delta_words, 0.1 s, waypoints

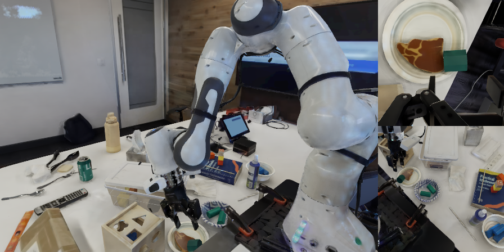R 14 562 549, 33 93 -16, 83 -36 -41, 67. Camera 667, 1 35 94, 100 -4 0

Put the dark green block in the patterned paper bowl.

R right 1 down 2 away 4 ccw 1 close 1
